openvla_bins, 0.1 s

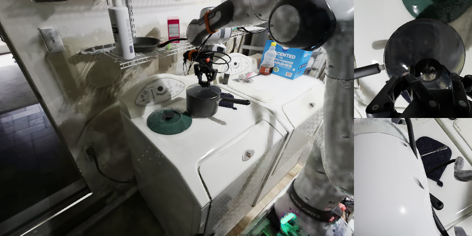R 146 -183 936, 3 81 58, -68 -41 61, 55. Camera 570, -1 -81 -59

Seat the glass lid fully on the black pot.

128 128 128 128 128 128 44
